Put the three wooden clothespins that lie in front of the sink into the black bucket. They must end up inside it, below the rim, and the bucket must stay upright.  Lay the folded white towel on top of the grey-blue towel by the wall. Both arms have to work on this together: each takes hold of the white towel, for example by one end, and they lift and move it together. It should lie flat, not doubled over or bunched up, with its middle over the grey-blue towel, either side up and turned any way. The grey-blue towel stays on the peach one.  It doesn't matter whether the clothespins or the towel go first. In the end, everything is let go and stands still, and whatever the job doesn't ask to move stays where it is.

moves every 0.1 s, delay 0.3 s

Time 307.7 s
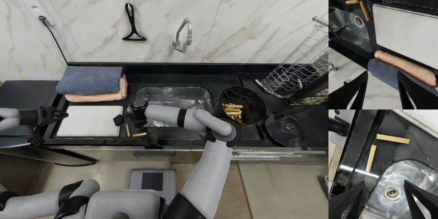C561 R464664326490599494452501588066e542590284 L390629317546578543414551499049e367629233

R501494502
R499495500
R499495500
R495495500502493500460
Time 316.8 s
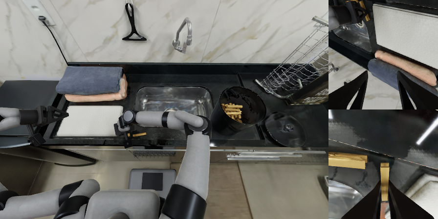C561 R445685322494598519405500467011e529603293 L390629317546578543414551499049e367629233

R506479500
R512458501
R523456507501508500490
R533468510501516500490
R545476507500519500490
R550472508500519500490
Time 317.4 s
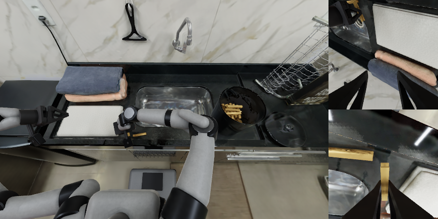C561 R447676321492598518405498469011e533597290 L390629317546578543414551499049e367629233

R552469509500519500490
R551469510500520500490e532484468
R550468509500519500490e529486467
R549468508500519500490
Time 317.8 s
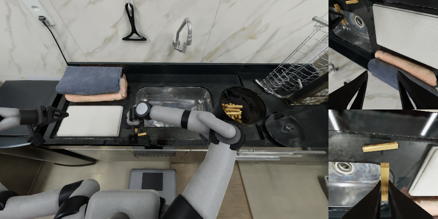C561 R464664324496598518400497493011e545588280 L390629317546578543414551499049e367629233

R550468507500519500490
R548467507501519501490
R549467508501519501490
R549468507500519500490
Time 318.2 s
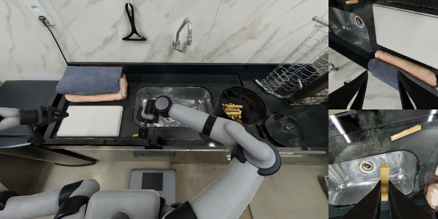C561 R481654326499599517401496516011e555582269 L390629317546578543414551499049e367629233

R549467507500519500490
R551466509500519501490
R551467508500519501490
R551467508500520501490
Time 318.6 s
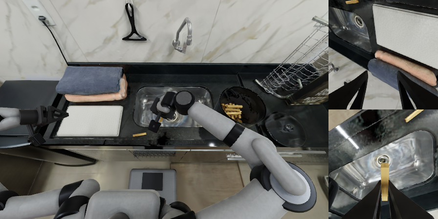C561 R502641328503599516410495544011e562577253 L390629317546578543414551499049e367629233

R549468507500519501490
R549469507500519500490
R544476505500519500490
R538482504500518501490
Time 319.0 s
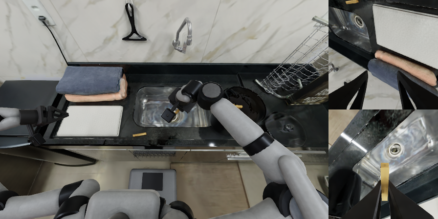C561 R522628331505599514425494566011e564575244 L390629317546578543414551499049e367629233

R526488502500512501490
R527491502500509501490
R533492502499508500490
R540492502499509500490
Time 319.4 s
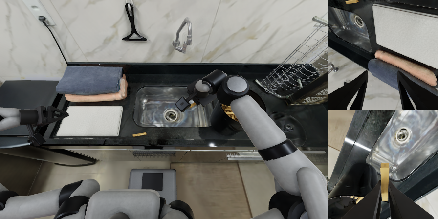C561 R538620333507599513443494582011e565574239 L390629317546578543414551499049e367629233

R526497501499505500490
R525502501499505500490
R532503501499508500490
R541504501499510500490
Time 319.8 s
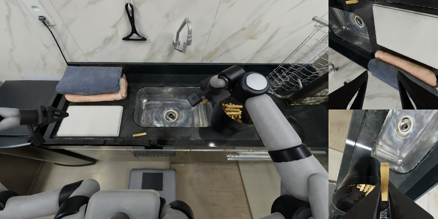C561 R550617334508599512452493588011e566574238 L390629317546578543414551499049e367629233

R529502501500507500490
R527503501499506500490
R533504501499508499490
R541507501499510499490
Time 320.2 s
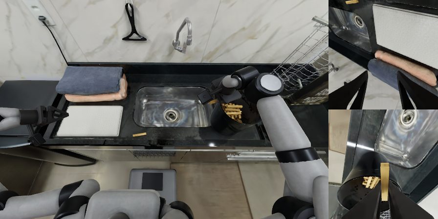C561 R561618334507599511461493592011e566575237 L390629317546578543414551499049e367629233

R526505500499507500490
R526505501500507500490
R532505502500509500490e498499505
R541509501499511500490e498500508
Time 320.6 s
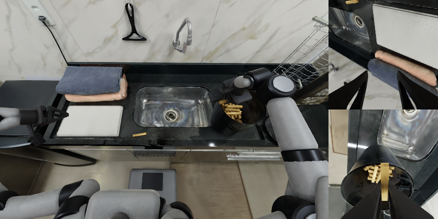C561 R572620334508599509471494595011e567576238 L390629317546578543414551499049e367629233

R534517500499508499490
R524522503500505499490
R521527501499504500490
R516518499498503500490
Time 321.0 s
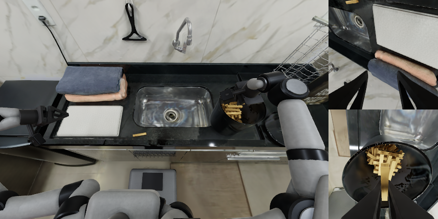C561 R585623334508599508483494598011e567577239 L390629317546578543414551499049e367629233

R507517499
R504518499
R503519499
R502518498
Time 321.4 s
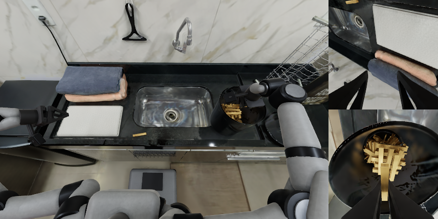C561 R591631335508599508488493599011e568579241 L390629317546578543414551499049e367629233

R503513498
R504511498
R504511498
R503511498
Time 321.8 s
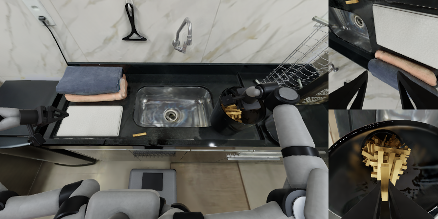C561 R591636335508599508487493599011e568580242 L390629317546578543414551499049e367629233

R503510498
R503510498
R503507498
R503505498
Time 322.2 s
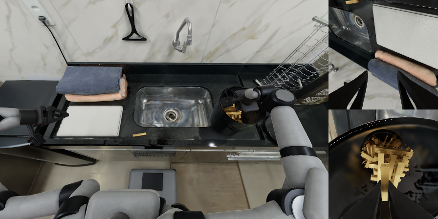C561 R591639335508599508487493599011e568580242 L390629317546578543414551499049e367629233

R503503499
R503502499
R503502499
R503502499
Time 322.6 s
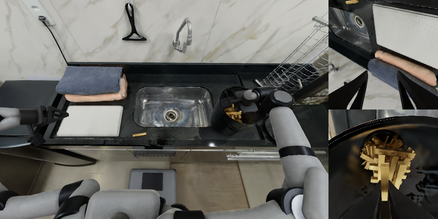C561 R591641335508599508487493599011e569580242 L390629317546578543414551499049e367629233

R502501499
hold
hold
hold
R500500500500500499516
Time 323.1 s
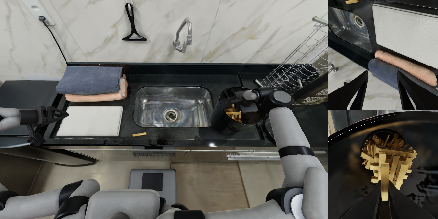C561 R592642335508599508487494599011e569581242 L390629317546578543414551499049e367629233

R500500500500500500516
R499500500500499500513
hold
hold
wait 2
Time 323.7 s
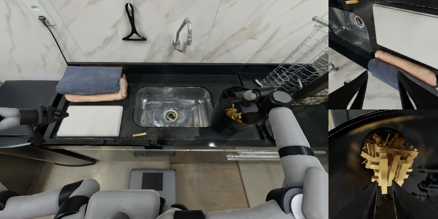C561 R592642335509599507488494599025e569580242 L390629317546578543414551499049e367629233

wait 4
R499476500
R499454500
R482449501
R464458501502501502500
R455482498
R461496497498499501500
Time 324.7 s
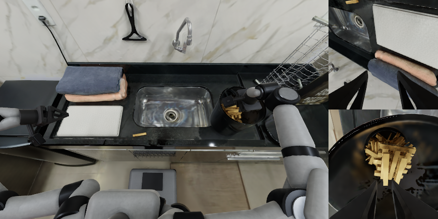C561 R591633334510599506487495599025e568579241 L390629317546578543414551499049e367629233

R463501496
R477498498
R476497499500499502500
R471501497
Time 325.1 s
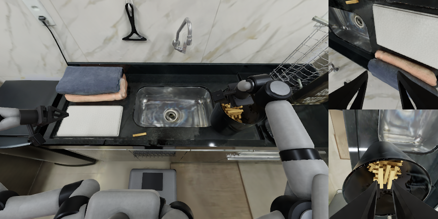C561 R577626334508599507487494599025e567576238 L390629317546578543414551499049e367629233

R462504496
R476500498
R477502499
R472506497500501502500
